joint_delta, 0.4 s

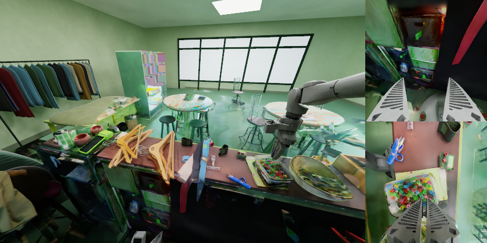R joints 49 -52 -150 -68 40 -13 64, 418 -474 109, 0 1 -100, 97 -26 0, 10. L joints 111 0 4 -96 1 6 3, 213 204 -232, 76 0 -65, -1 -100 -1, 119. Base. Camera -106 27 597, 89 0 -46, 0 -100 0

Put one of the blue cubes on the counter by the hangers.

R501499499500497499501490 B500500500
